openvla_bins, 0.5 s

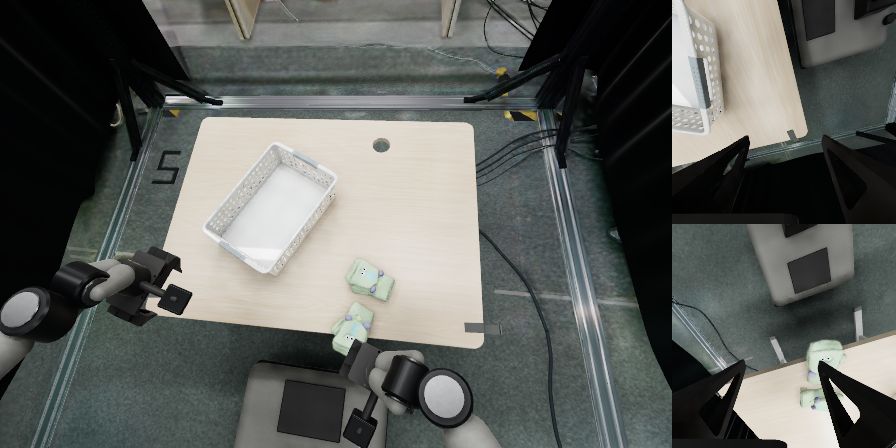R 83 288 639, 6 44 90, -89 -39 25, 89. L -346 135 681, 9 37 92, -38 87 -31, 89. Base. Camera 801, -10 -37 -92

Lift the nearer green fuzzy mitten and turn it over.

128 128 128 128 128 128 253 128 128 128 128 128 128 253 147 135 128
